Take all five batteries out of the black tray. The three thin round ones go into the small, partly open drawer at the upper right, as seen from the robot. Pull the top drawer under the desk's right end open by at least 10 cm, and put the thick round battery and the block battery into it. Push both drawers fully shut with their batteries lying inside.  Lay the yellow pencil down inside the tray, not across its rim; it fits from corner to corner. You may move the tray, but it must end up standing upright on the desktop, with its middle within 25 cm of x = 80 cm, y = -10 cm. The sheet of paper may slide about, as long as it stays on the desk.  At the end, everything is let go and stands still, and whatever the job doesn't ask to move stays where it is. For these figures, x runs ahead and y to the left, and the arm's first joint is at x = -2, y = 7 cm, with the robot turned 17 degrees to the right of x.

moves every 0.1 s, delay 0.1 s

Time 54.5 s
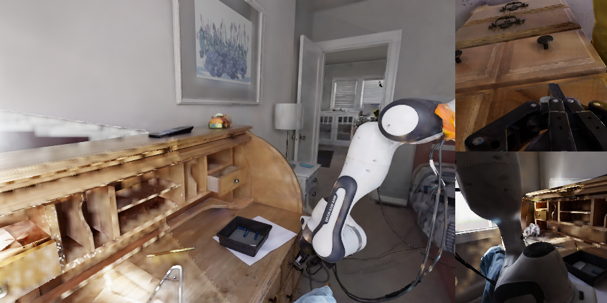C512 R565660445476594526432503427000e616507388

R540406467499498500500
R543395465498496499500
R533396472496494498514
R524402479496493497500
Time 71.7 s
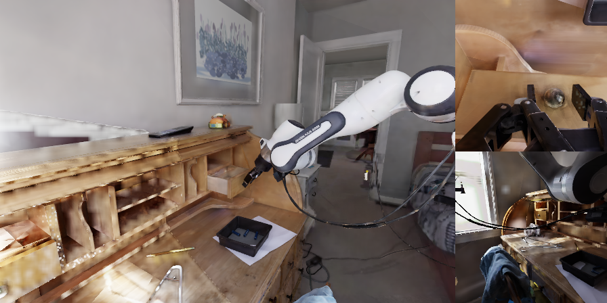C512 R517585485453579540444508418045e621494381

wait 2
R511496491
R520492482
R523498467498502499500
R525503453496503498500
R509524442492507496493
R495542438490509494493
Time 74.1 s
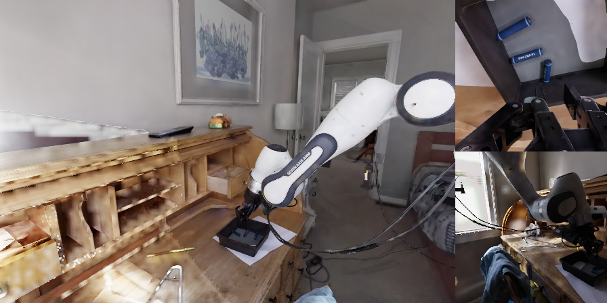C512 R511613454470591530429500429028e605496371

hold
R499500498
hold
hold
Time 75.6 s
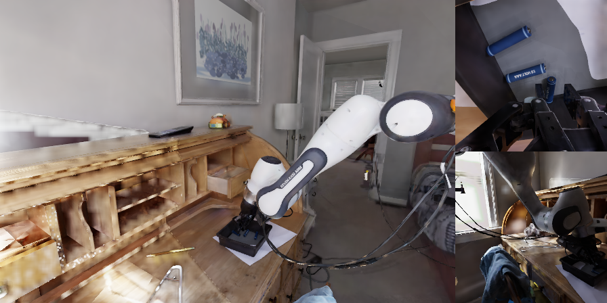C512 R508626456472592528429499430028e601506376

R489512510503500502500
R491508508503500501500
R492504507503500501500
R493501506503500502500
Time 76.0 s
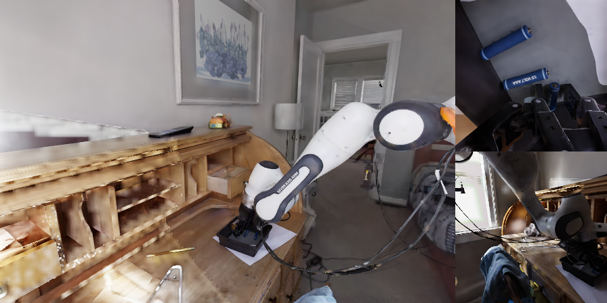C512 R506629457472592528429499430028e599510377

R494501505
R495501504
R495501504502500501472
R495501504502500501472
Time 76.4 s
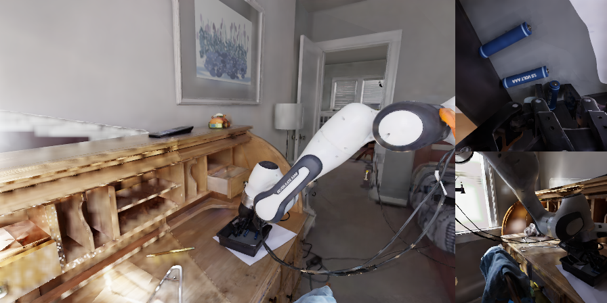C512 R506629458471592528429499430026e599510377

R496501503502500501475
R497501502501500501485
R499502501501500500490
R500502501500500500490
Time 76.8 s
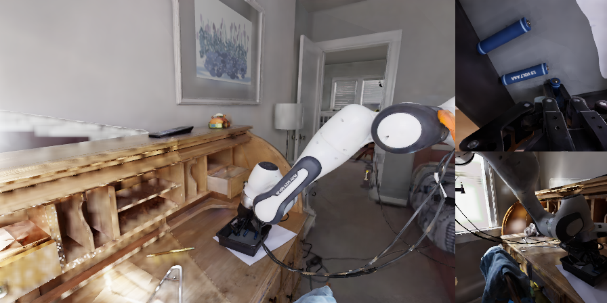C512 R505629459470591530429500429010e598511377

R500502500500500500490
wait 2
R506490495
R510479490
R517462484
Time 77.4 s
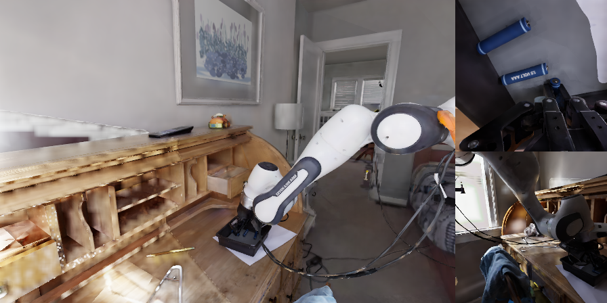C512 R504629459470590530429500429010e598510376

R524446477
R529429475
R532419474
R536415484500499500490
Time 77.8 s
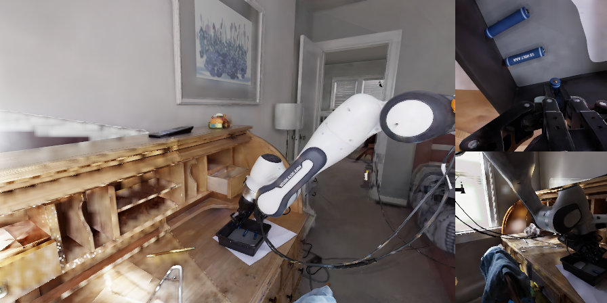C512 R506618458468589532429500429010e601503374

R539416493501498500490
R541418502502497501490
R541421505502496501490
R538423506502495501490
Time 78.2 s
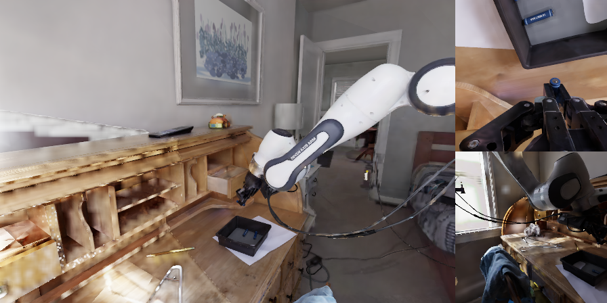C512 R511594462465586537429501430010e610490369

R534424506502494501490
R524430514502493501490
R515435522502493501490
R498453537501494501490
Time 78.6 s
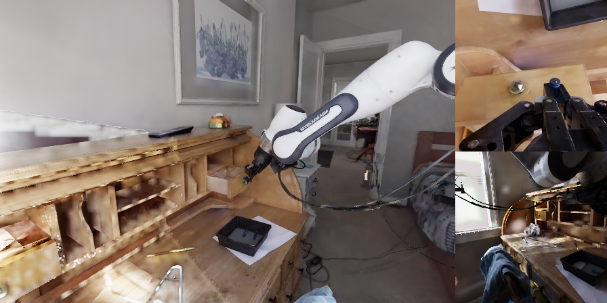C512 R518572470461582541430502429010e619483367

R482468549501494501490
R469484558500494500490
R459496565500494501490
R454509564499495501490
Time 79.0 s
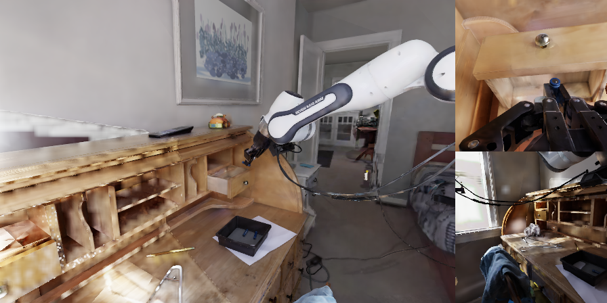C512 R516561485459581542431503427010e618487372

R454517562499495501490
R458527548500496501490
R459525538502496503490
R465519528503496503490
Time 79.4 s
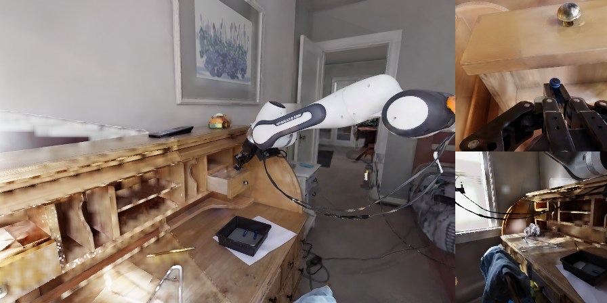C512 R506572499459582540432502427010e609507384

R474523518501496501490
R484523512501497500490
R491522508501497499490
R497518506501497499490
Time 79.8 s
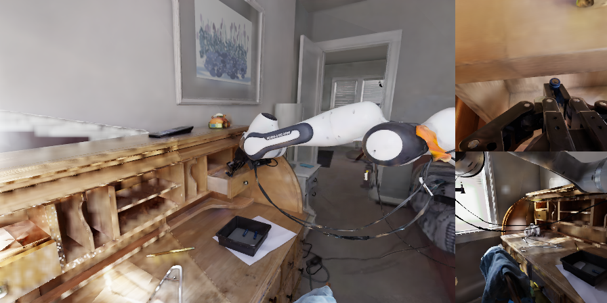C512 R498581504456580541433501426010e604524388

R499514505501497499490
R500505504501497499490
R500498504501497499490
R501497502501497498490
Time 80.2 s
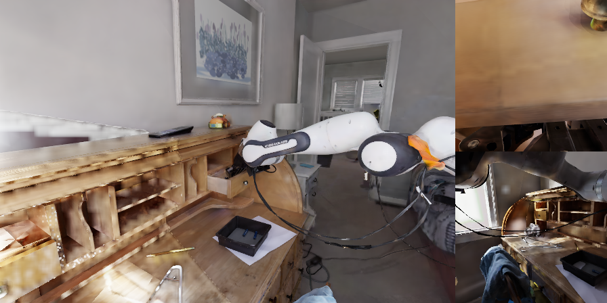C512 R497587505456580541433501426010e602530389

R502497501501497498490
R502497500500497498490
R502497500500497498490
R503497500
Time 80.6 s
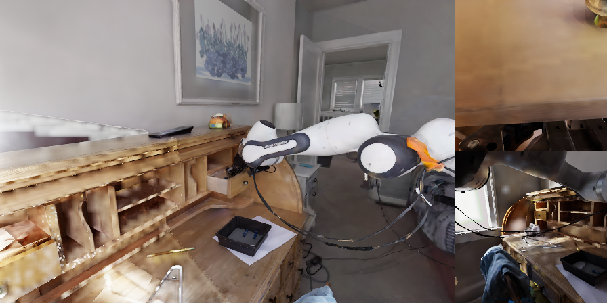C512 R497587506456580541433501426010e602531389

R502497500
R502497500500499499514
R501498500500500500513
R501499500500500500513
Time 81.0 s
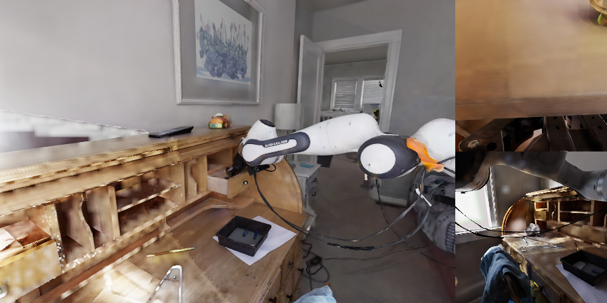C512 R497587506456581540435502424014e602531389

R501499500499500500505
hold
hold
hold
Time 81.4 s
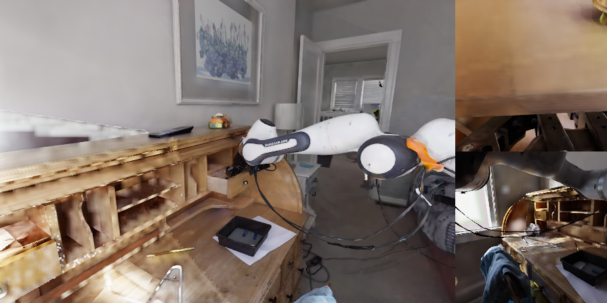C512 R498586506457581540435502424023e602531389

hold
R499501498
hold
hold
hold
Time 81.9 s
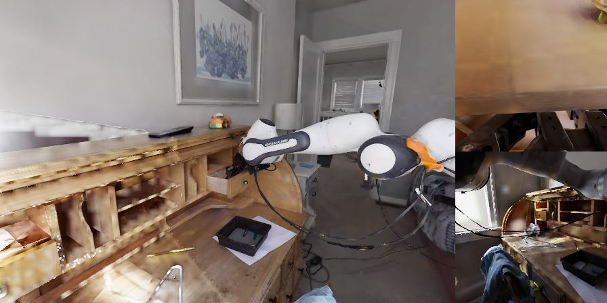C512 R498586506457581540435502424023e602531389

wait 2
R504488498
R507476495
R516453490
R524433483
R535430474
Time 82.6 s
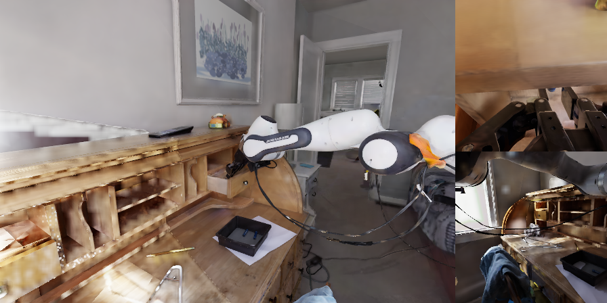C512 R499581506456580540434502424023e604526389

R543435465
R556463450
R566489438
R573516426497504498500
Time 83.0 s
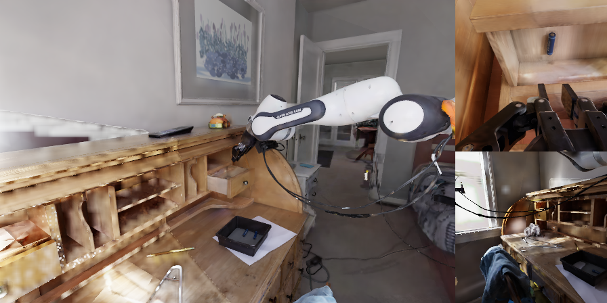C512 R507556501453577543435503424023e612502382

R580546412493508495500
R569581406488519494500
R557599408484529494500
R544584428487526495500
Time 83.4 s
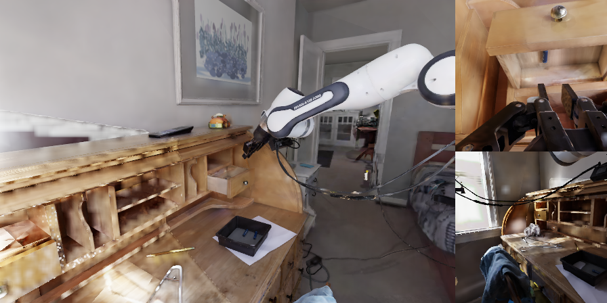C512 R519560487458579544429501430023e619487372

R521559449491532498500
R507540467493538500500
R498536475493544500500
R490543476492547500500
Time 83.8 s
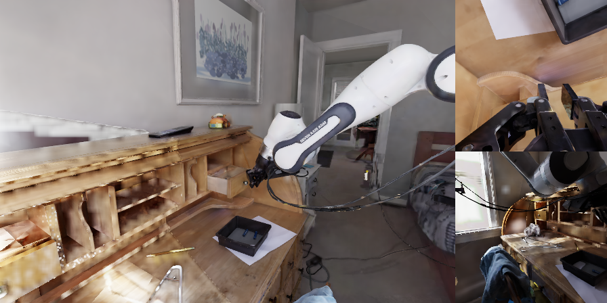C512 R523583469475586544411498454023e613485363

R484548479492548500500
R481550486493548499500
R480549491494547498500
R479548493494546499500
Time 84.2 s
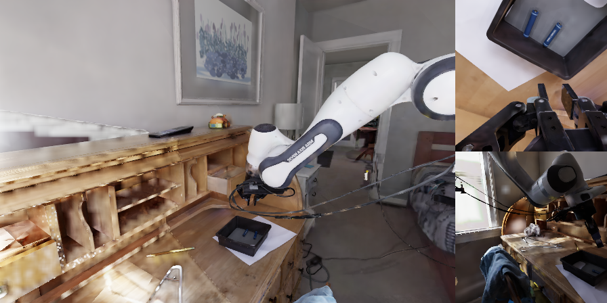C512 R520598458497592540400498497023e601491358

R480539497496539499500
R482531500497532500500
R487518505499522500500
R492507508500515501500
